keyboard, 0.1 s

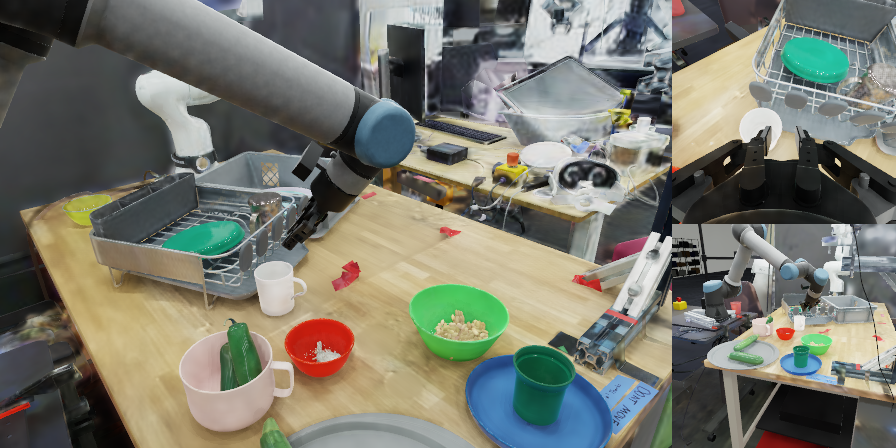R -98 379 766, -62 75 20, 19 -11 98, 31. Camera 521, -2 42 90, 100 5 0

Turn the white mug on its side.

> d1 f1 s2
